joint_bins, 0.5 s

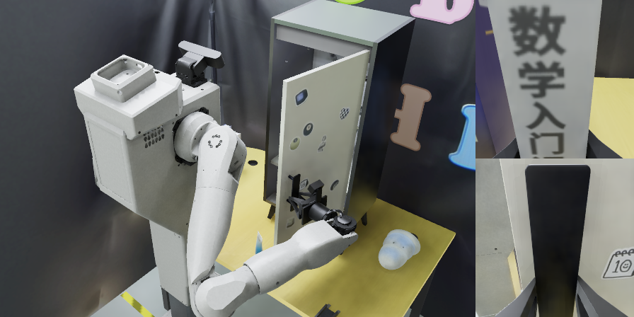R joints 53 -25 -56 127 -50 -6 98, 168 -379 510, 22 97 -6, 98 -22 0, 31. L joints -8 29 -27 -81 25 -29 -26, 550 292 123, 100 9 1, 9 -100 0, 36. Camera -845 -986 1461, 63 53 -56, 64 -77 0

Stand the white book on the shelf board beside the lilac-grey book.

128 128 128 128 128 128 128 0 125 131 130 119 129 132 127 0
